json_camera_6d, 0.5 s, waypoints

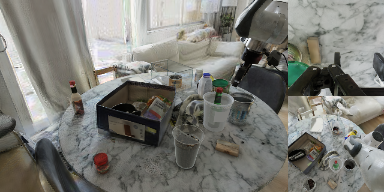R 437 -62 855, -17 80 58, -63 36 -69, 50. Camera 491, -3 -89 -46
{"arm": {"position": [0.437, -0.062, 0.855], "rotation": [0.759, 0.478, -0.442, -0.628, 0.362, -0.688], "gripper": 0.050}}

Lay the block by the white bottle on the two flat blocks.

{"arm": {"position": [0.466, -0.023, 0.963], "rotation": [0.751, 0.600, -0.275, -0.575, 0.390, -0.720], "gripper": 0.050}}
